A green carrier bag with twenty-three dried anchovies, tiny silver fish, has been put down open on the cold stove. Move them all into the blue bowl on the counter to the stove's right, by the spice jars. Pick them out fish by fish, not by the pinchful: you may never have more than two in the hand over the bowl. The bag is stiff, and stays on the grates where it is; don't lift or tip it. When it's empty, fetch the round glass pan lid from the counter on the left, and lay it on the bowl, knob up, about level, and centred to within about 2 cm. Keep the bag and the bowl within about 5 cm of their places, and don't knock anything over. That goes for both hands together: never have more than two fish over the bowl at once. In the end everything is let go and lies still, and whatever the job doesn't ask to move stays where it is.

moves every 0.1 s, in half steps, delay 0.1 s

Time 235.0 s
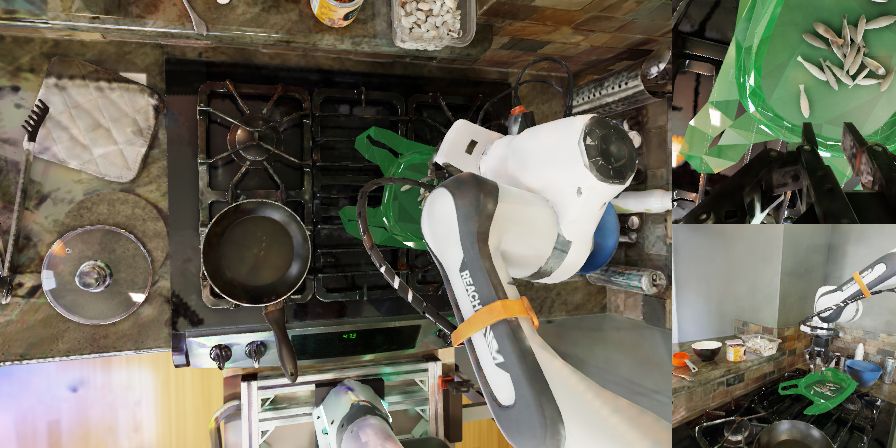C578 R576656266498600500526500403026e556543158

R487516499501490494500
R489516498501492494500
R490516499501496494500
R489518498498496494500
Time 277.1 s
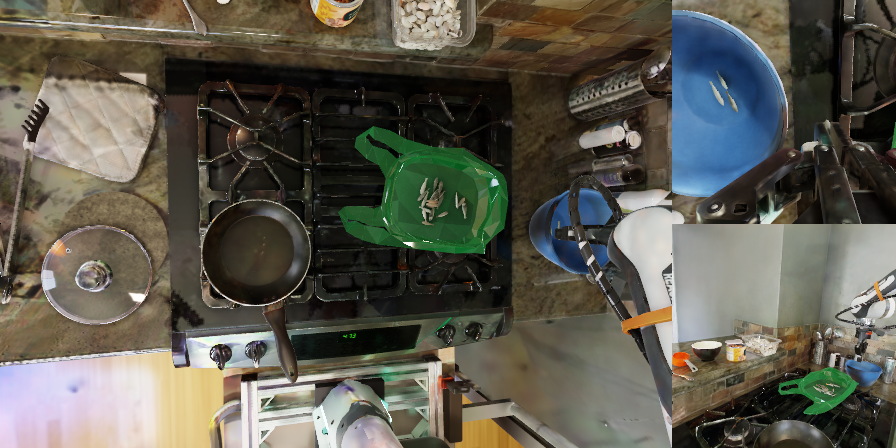C578 R649652244502600498400502506007e571546161

R595508520503532505493
R594518521503532505493
R592528523503532505493
R584546521503532505493
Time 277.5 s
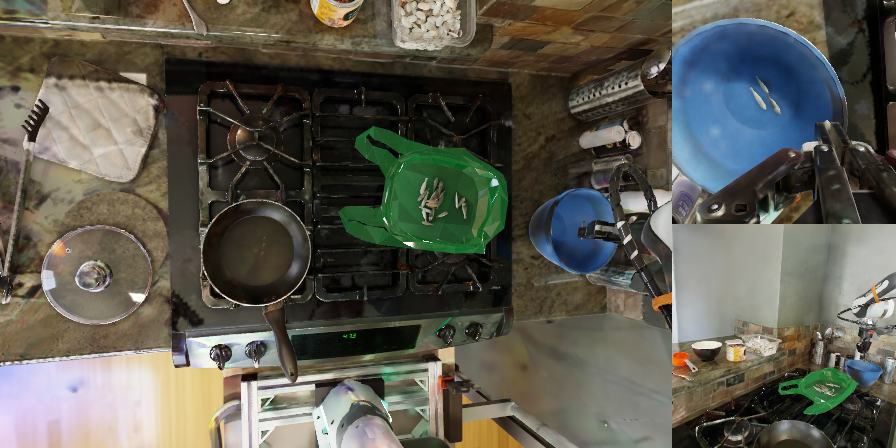C578 R663653244502600498402503520007e578551168

R577560521503532505493
R561576519505526504493
R551586519505520504493
R538592520507512503493
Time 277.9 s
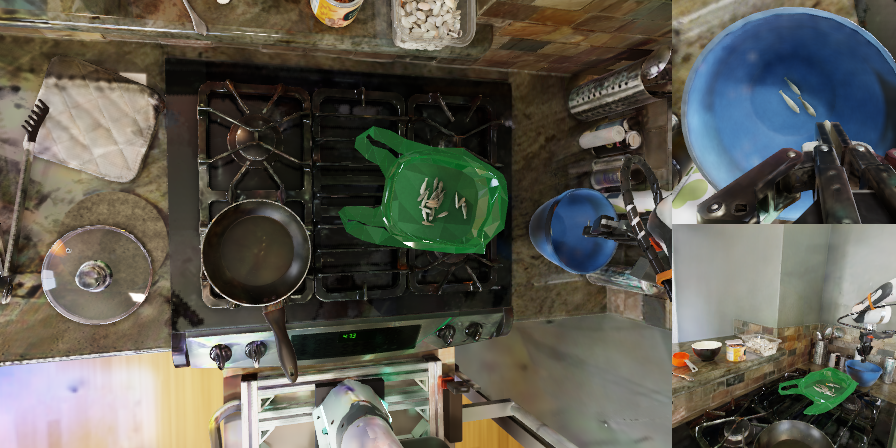C578 R673662245501600496405502531007e585557175

R529590519508510502493
R519568518510508501493
R514558517510506501493
R509548518510506501493
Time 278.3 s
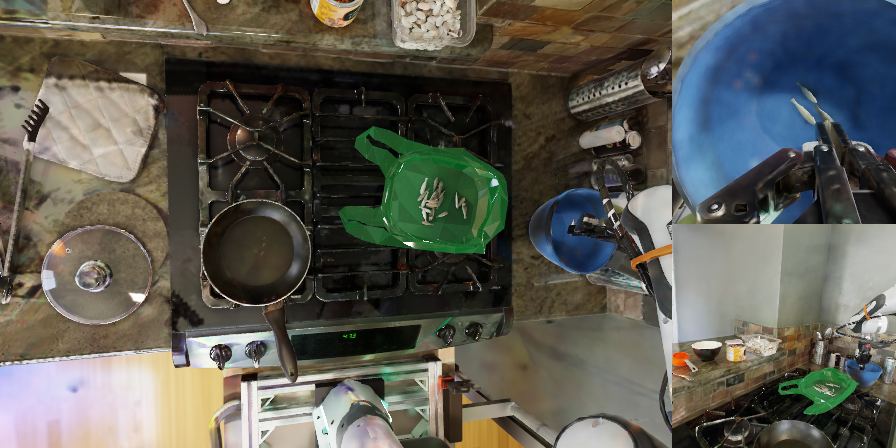C578 R676675245500600495406502534007e589563179

R507542517510504501493
R506540516511504502493
R504530514511504502493
R506526513511504502493
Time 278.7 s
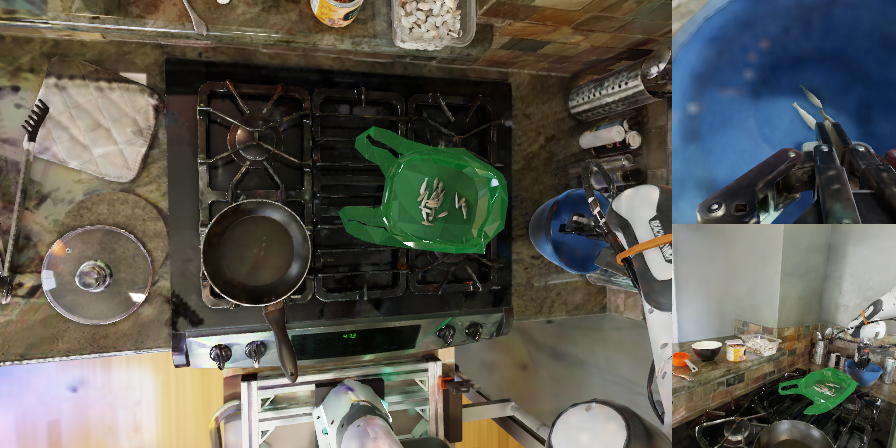C578 R677681246500600495406502534007e591565181

R506522513510504501493
R504522514510504501493
R504522514510504501493
R503524512510504501493
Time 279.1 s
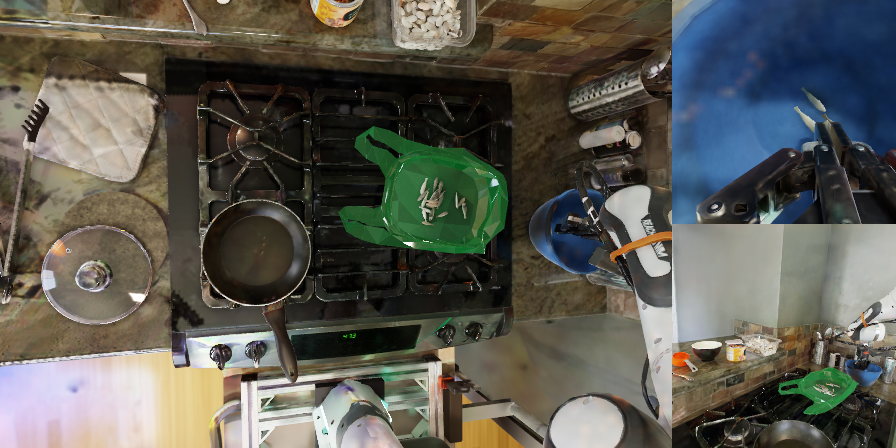C578 R677684246500600495406502534007e592566182

R503522512511504502493
R503516512511504502493
R503510512511504502493
R503504512510504501515
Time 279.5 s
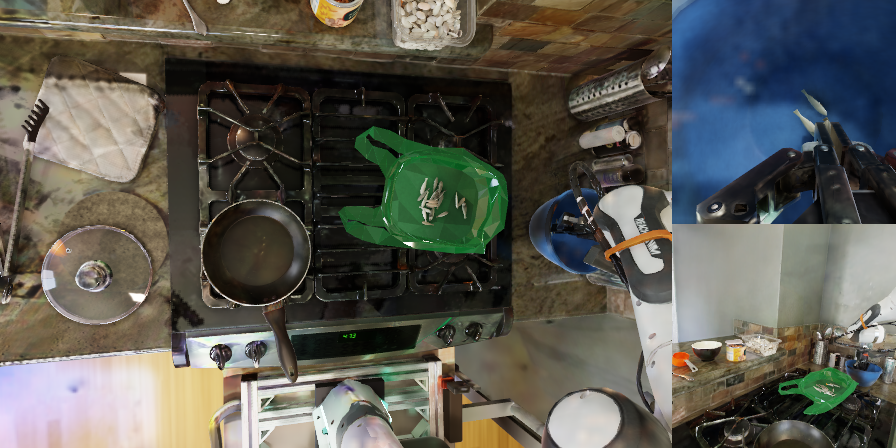C578 R677687246500600495406502535007e592567183

R503502512512504499515
R503502508510502501515
R501504502506500501506
R496504498
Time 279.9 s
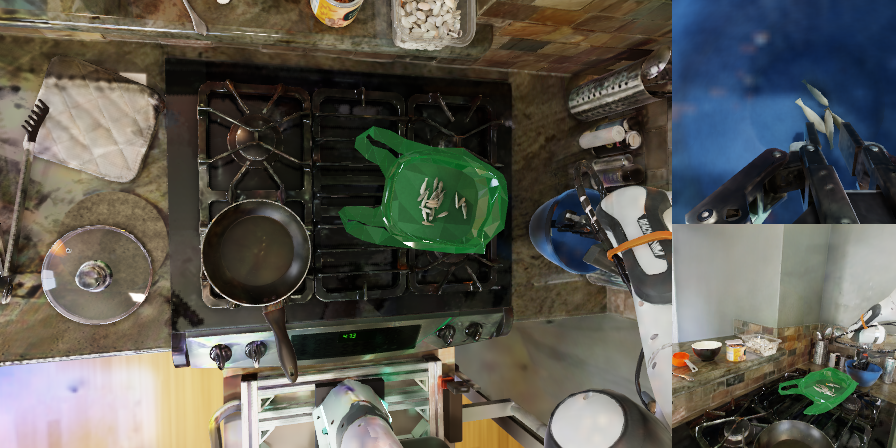C578 R678687247500600499407500536022e593568183

R496502498
R494502499
R494500499
hold
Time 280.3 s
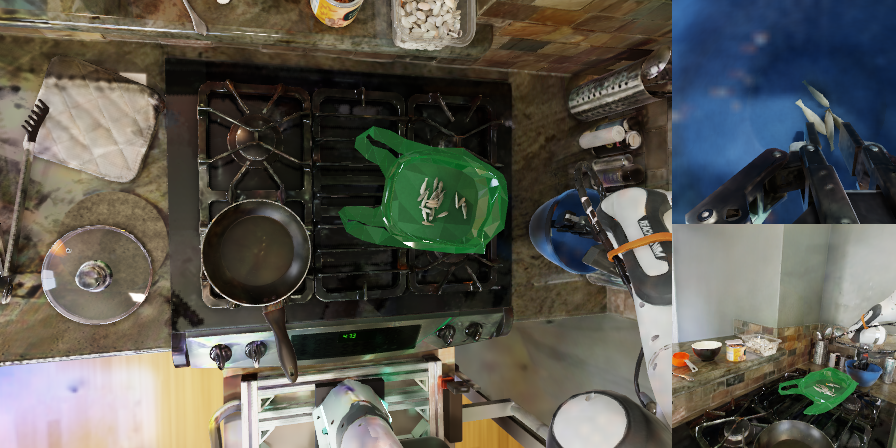C578 R678687247500600500407500536022e593568182

hold
R499496498
R499496498
R499496498
R499496498
R499496498
R499496498
R499496498
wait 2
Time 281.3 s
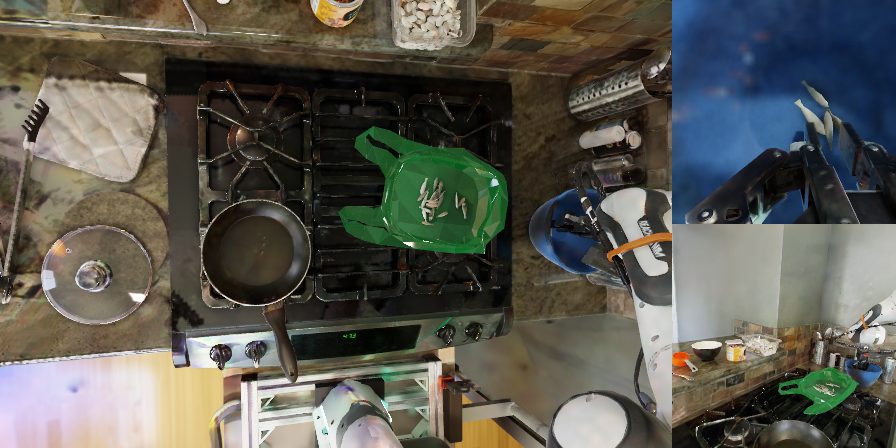C578 R678687247500600500407500536022e593567182

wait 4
R500486500
R500470500
R500430500
R498396497
R489370495498508501500
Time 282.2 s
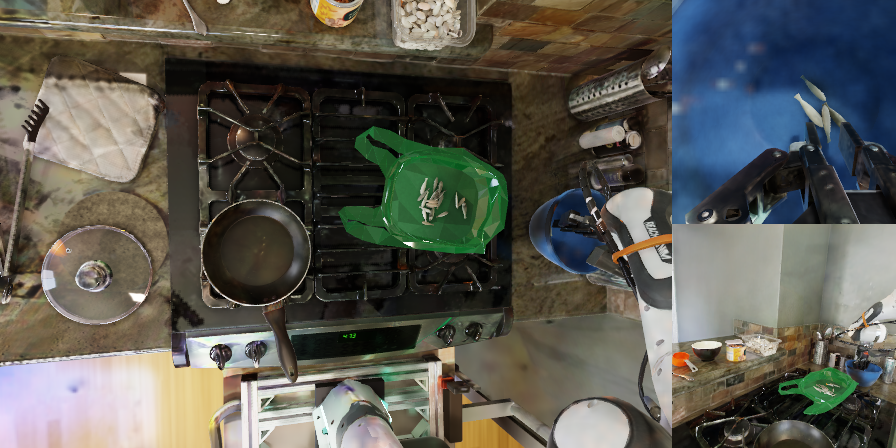C578 R678683248500600501407500536022e592565181

R483358497497516502500
R470374498496522501500
R458394499494526499500
R442424500493528500500
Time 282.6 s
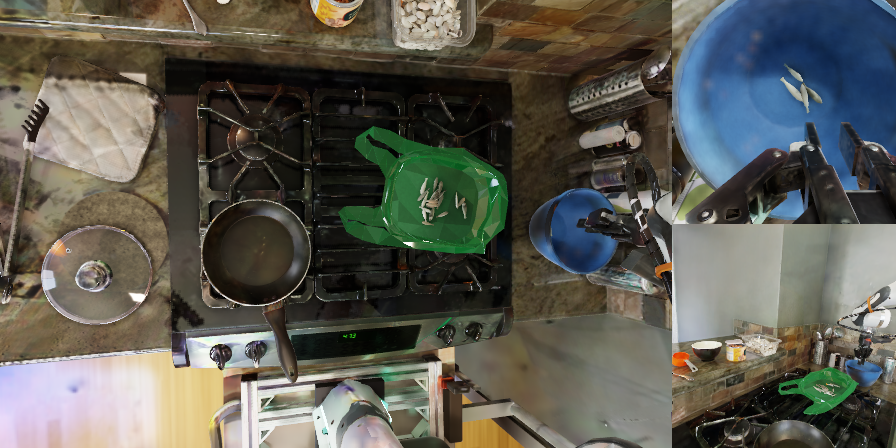C578 R674663248499600503409498541022e586558175

R428444497493530500500
R416464496493530500500
R409476494493532500500
R403486492493532500500
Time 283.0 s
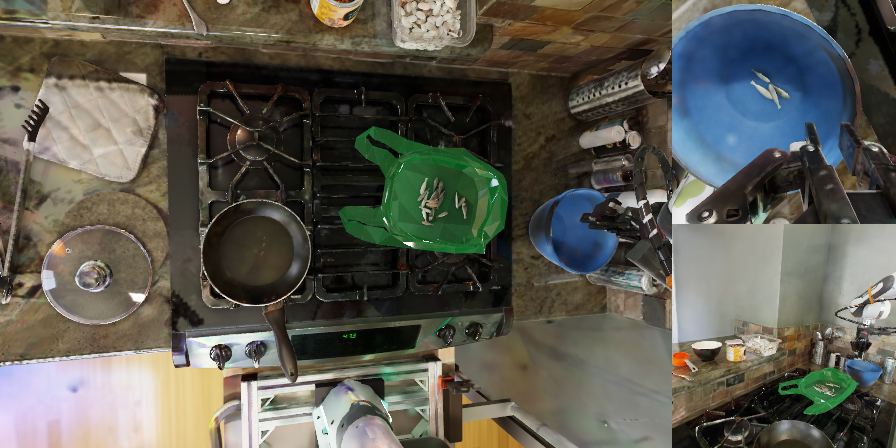C578 R664654251499600503415498553022e580553171

R403492492493532497500
R406496493493530497500
R407498495495530496500
R408500499497530495500
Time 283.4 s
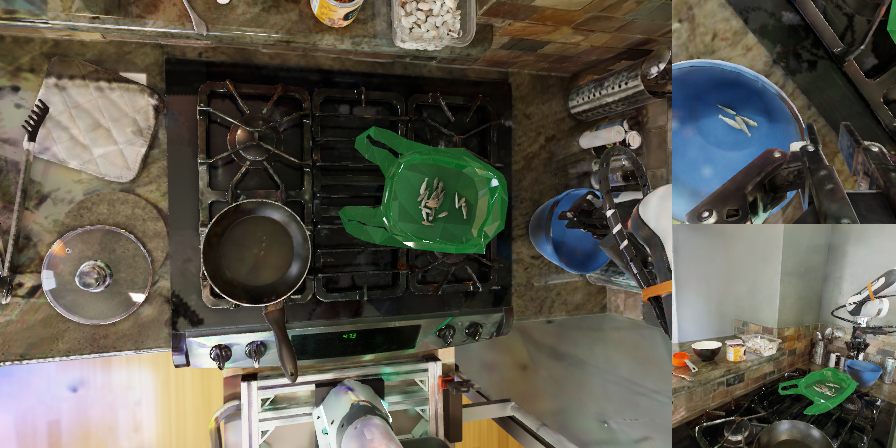C578 R649653251497600500424497564022e573549167

R409500501498530494500
R410500502498530494500
R410498502498530494500
R413498503498532494500
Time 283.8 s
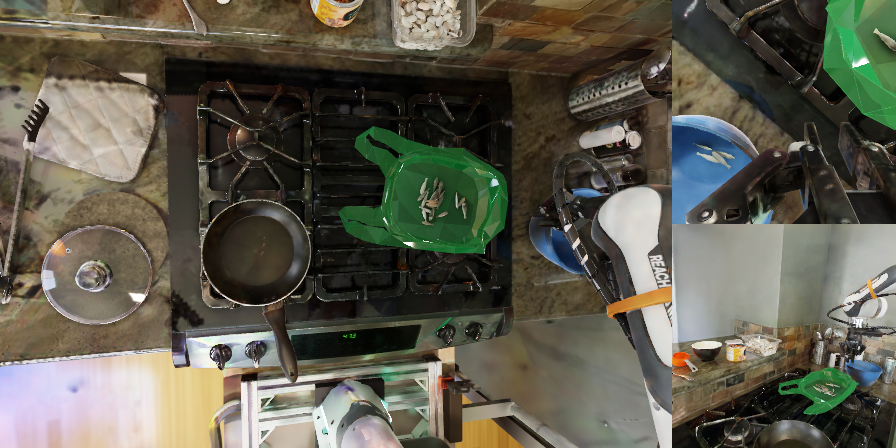C578 R634653252496600500433498574022e568546162

R413498503500532493500
R414504505499530491500
R417508505497530492500
R443506502498522494500
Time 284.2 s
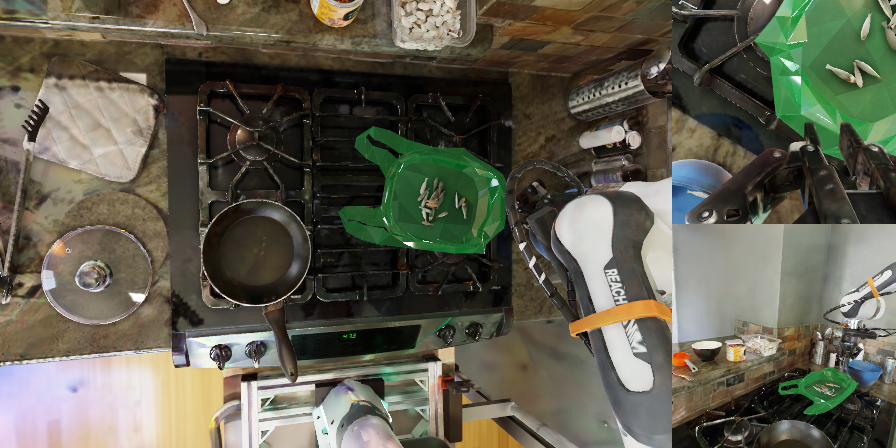C578 R619654253497600500444498583022e564544157

R455510504500520493500
R466512503500520493500
R466514503500520493500
R472510504498516494500
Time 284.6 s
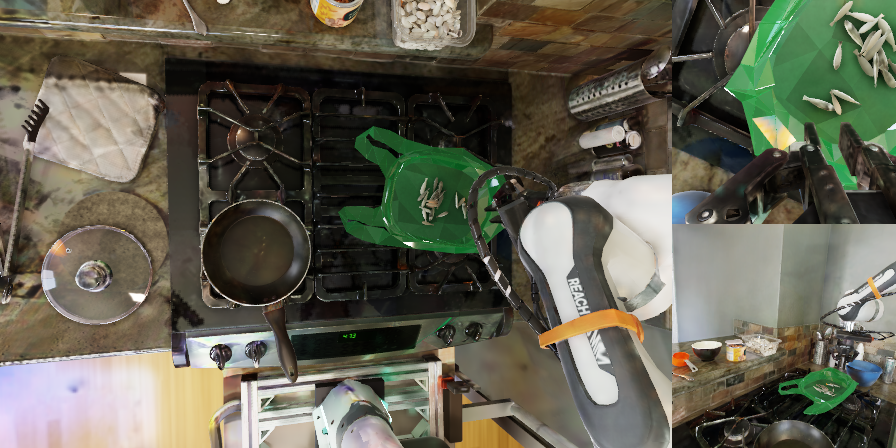C578 R610656253497600500452498588022e561543155

R477510506498512494500
R484508506500510493500
R490508507500508493500
R492508506500506493500
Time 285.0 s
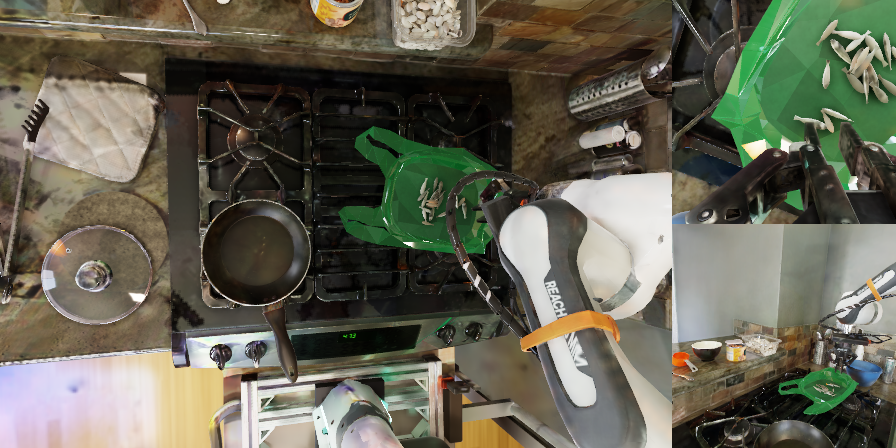C578 R605659253497600500456499590022e561543155

R493508507498506494500
R493506507498506494500
R493506507500506493500
R498504508500504493500
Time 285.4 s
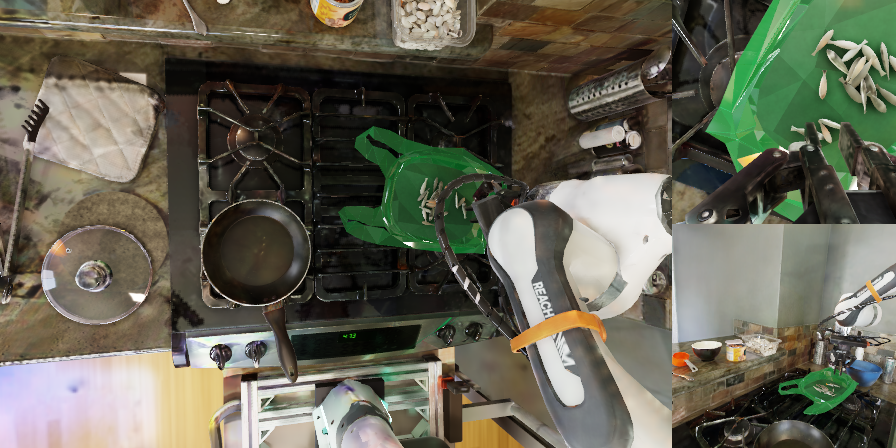C578 R602660253497600500458499591022e560543155

R503502508500504493500
R504498507499504496500
R507496507499504496500
R507496507499504496500
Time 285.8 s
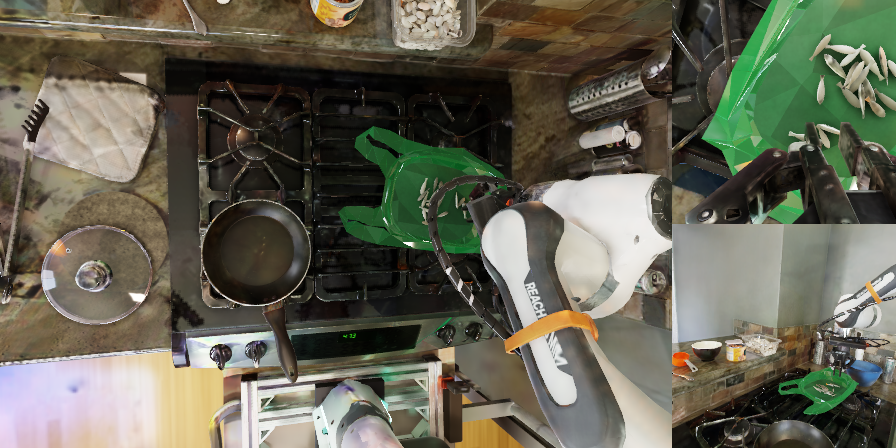C578 R601661253497600500458499591022e560543155

R507496507499504496500
R507496507
R507496507
R506496506
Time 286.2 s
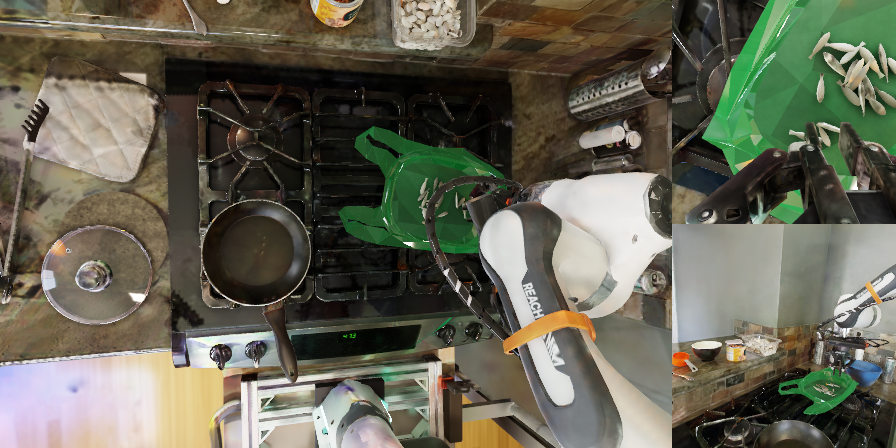C578 R602661254499600500459500591022e560543155

R506496506
R505498504
R506500501
hold
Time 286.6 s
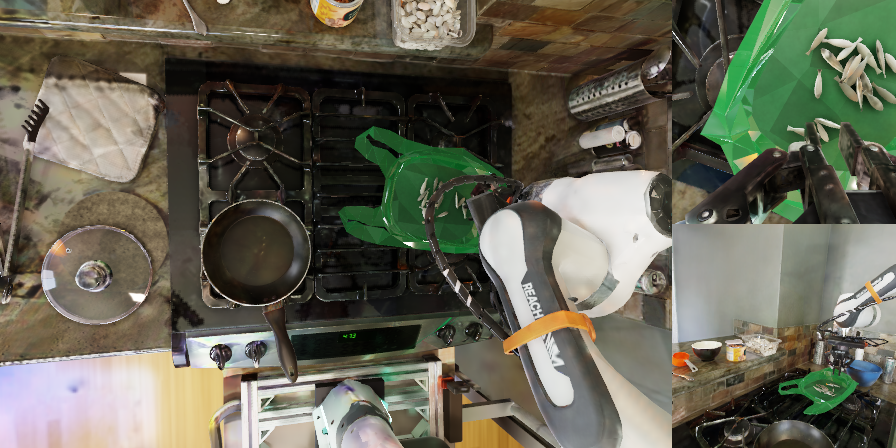C578 R602660254499600500460500591022e560543155

hold
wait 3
R491512497
R483520492
R476542490
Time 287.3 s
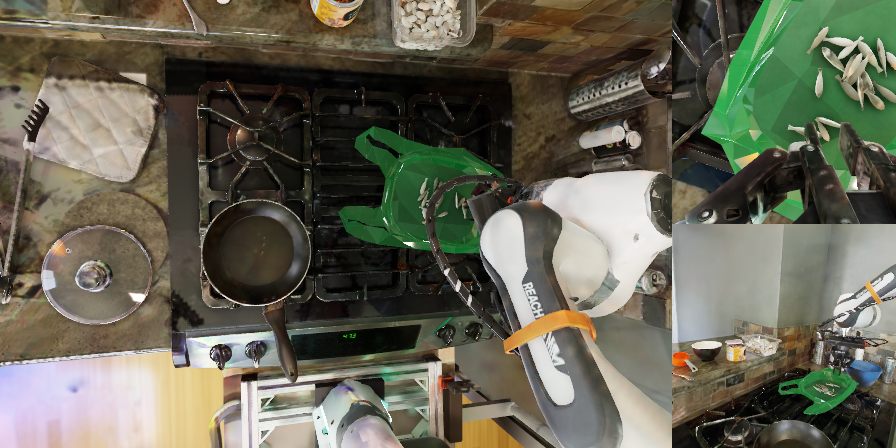C578 R602661254499600500460500591022e560543155

R475556488
R479554490
R484552491
R489546495
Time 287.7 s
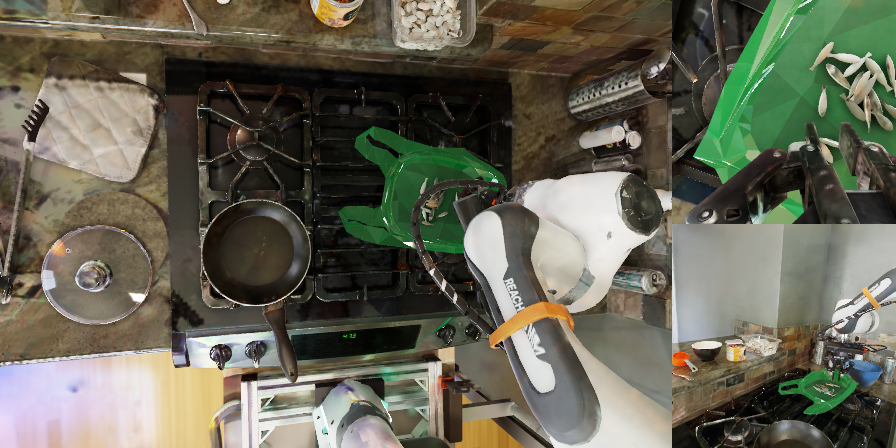C578 R599667253499600498459501591022e560543157

R493534497
R493530497
R493528500
R493526500
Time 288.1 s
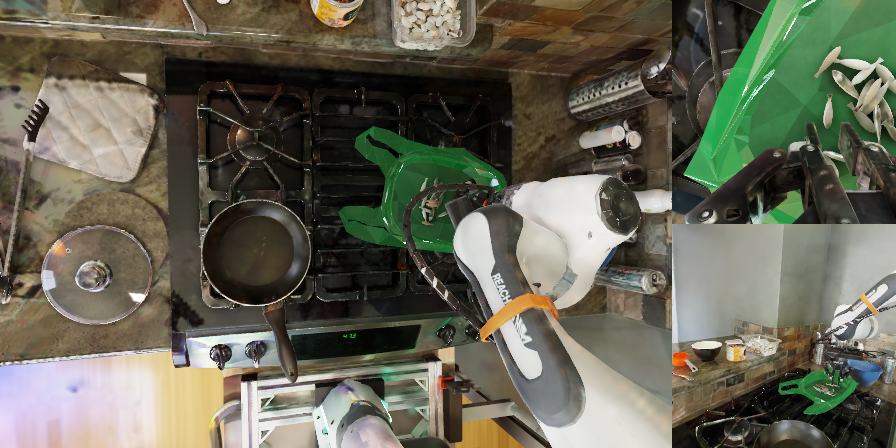C578 R599672253499600498459502591022e561544160

R492524498
R492518498
R492512498
R492508498
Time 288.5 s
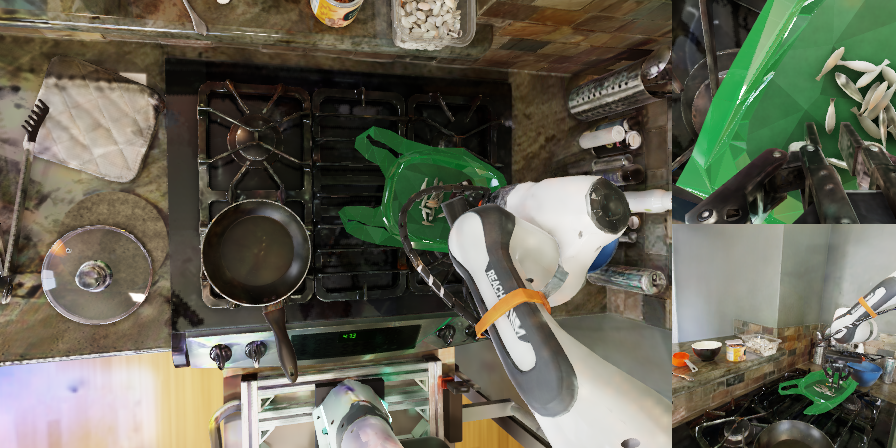C578 R599675253499600498458502591022e562545161

R493504497
R493508497
R493508497
R494508499
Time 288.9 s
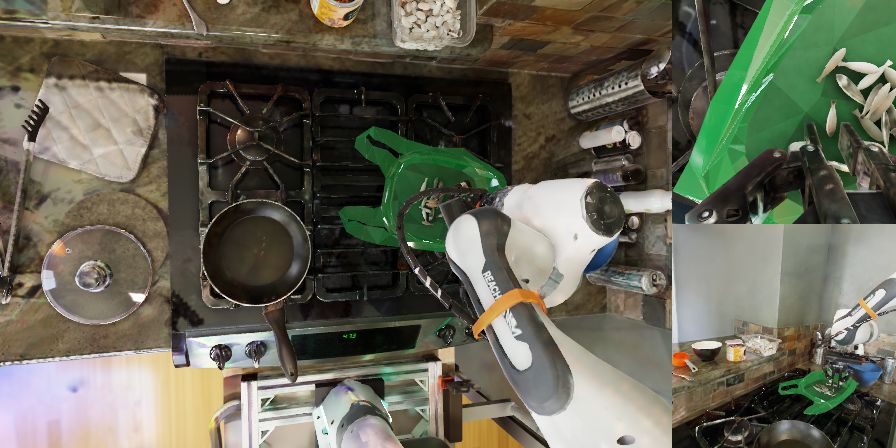C578 R599676253500600499459501591022e562545162

R494508499
R496508501
R497508502
R497508502
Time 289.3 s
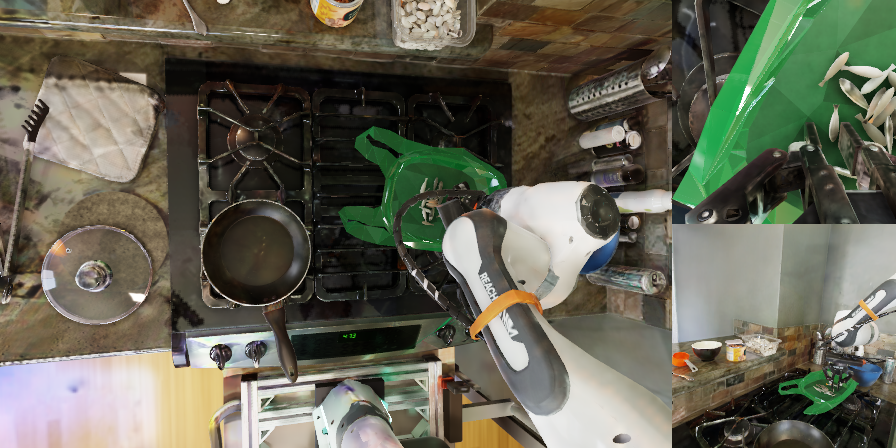C578 R599677252500600499459501591022e562545162

R497506502
R497504502
R497502502
R497502502
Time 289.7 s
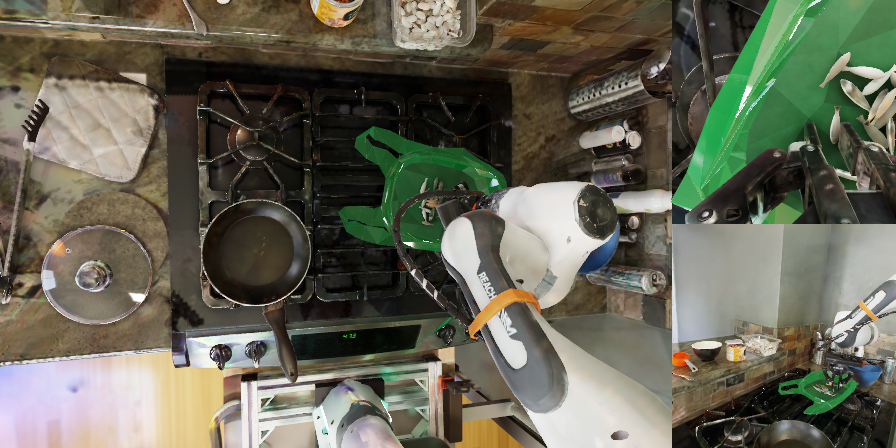C578 R599678252500600499459501591022e562545162

R497500502
hold
hold
hold
hold
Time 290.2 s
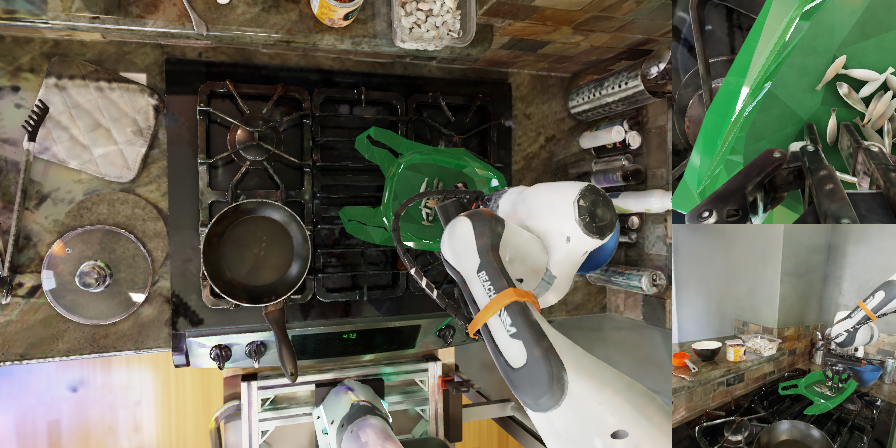C578 R598678253499600500460500591022e562545162

hold
hold
hold
R500500500500498500478
R500500500500498500478
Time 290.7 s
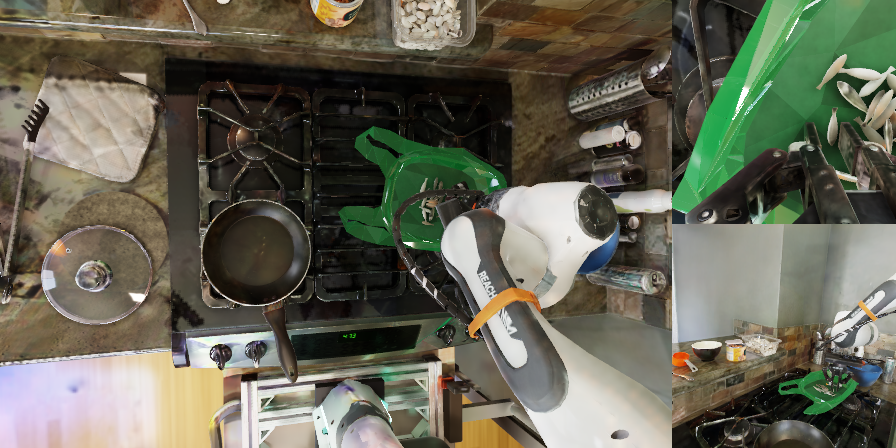C578 R598678252499600500460500592020e562545162

R500500500500498500481
R500500500500498500490
R500500500500498500493
R500500500500498500493
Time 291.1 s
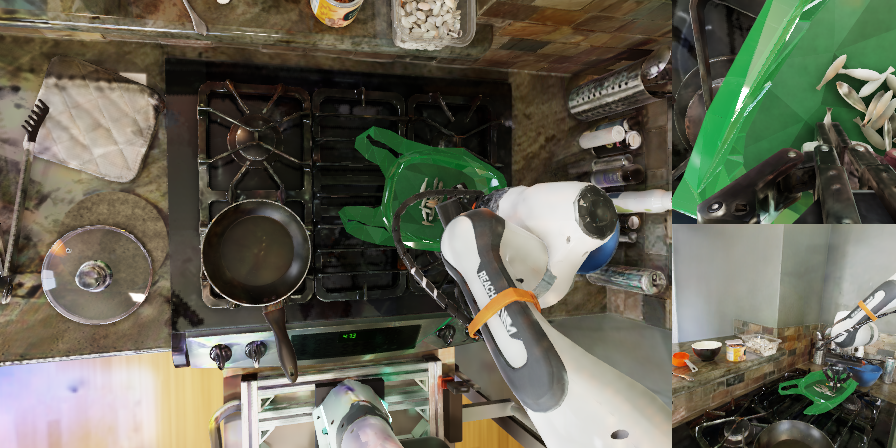C578 R598678253499600500460500591006e562545162

R500500500500500500494
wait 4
R500492500
R500482500
R500458500
R500434500
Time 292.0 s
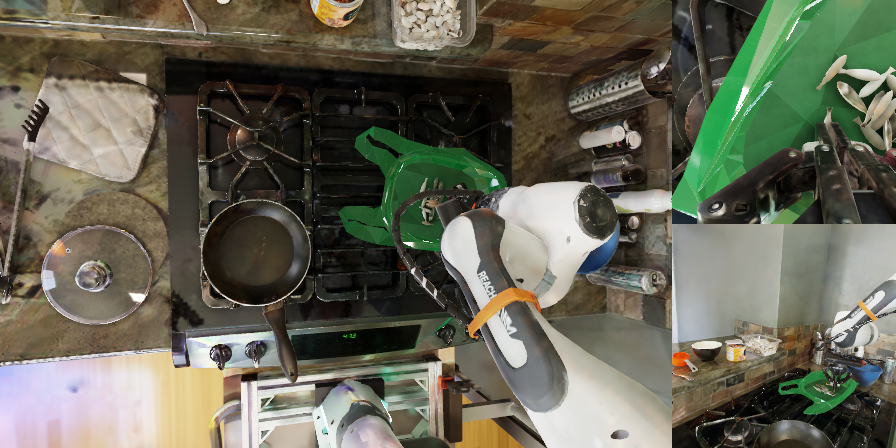C578 R598677253499600500459500591006e562545162

R509404499
R517384493
R537380487
R554386483
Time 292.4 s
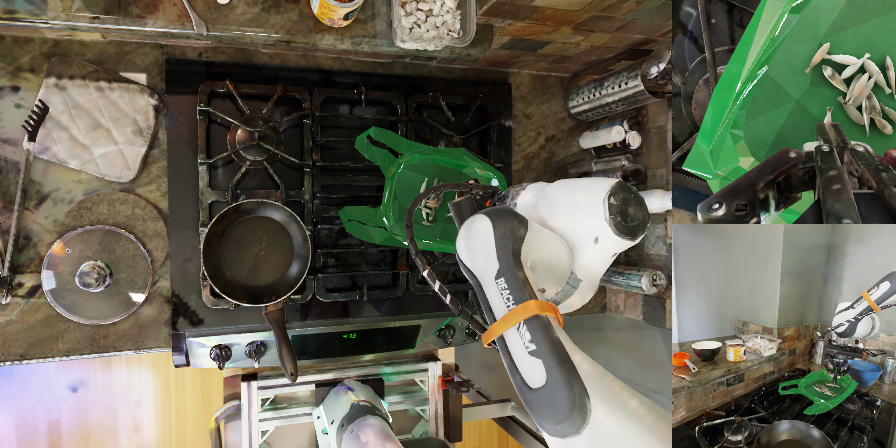C578 R600667254499600501460498591006e560543157

R545420482
R532452483
R514478486494498499494
R506490487493498497495
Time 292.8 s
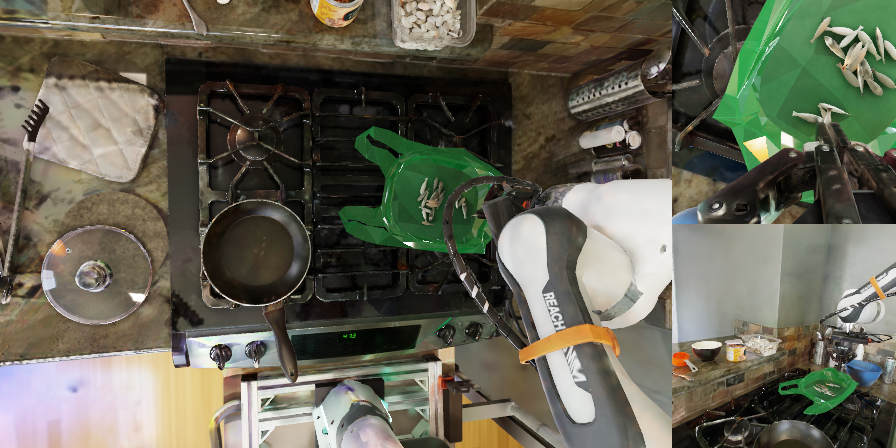C578 R605656253499600503460497592005e560542152

R504492488493498497495
R504492488493498497495
R506490491
R506490494
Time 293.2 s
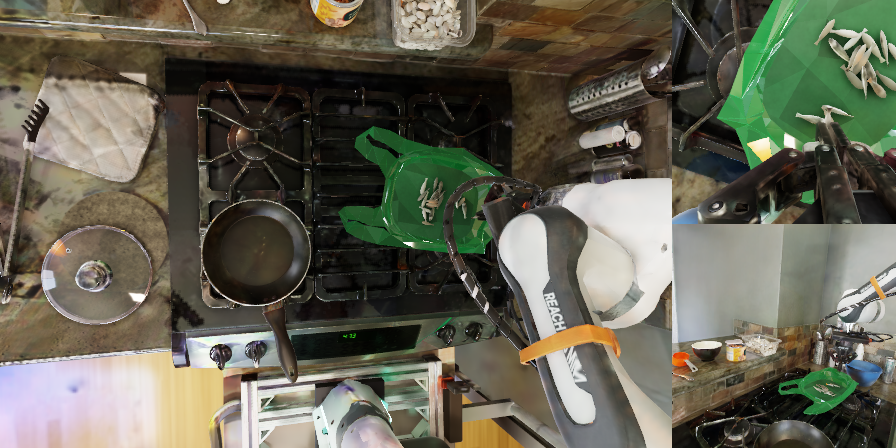C578 R605656253499600501459499591005e560542152

R505492497
R503496498
hold
hold
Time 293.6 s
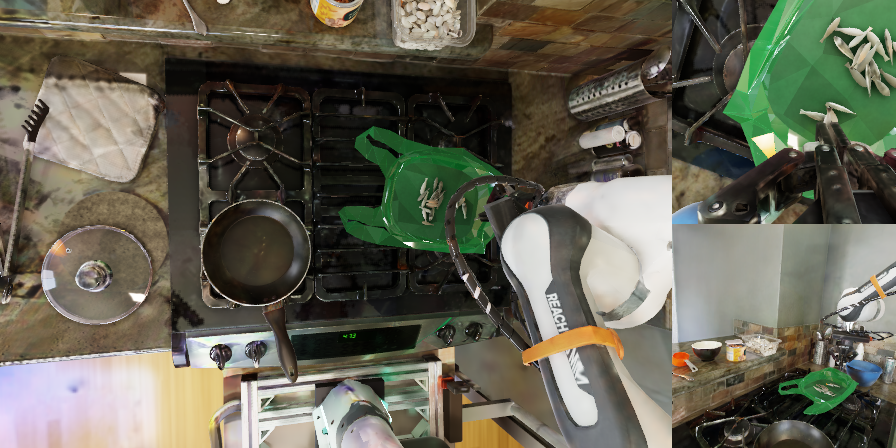C578 R606655252500600500458500591005e559542152

hold
hold
R512498497500498500495
R527496494500494500495
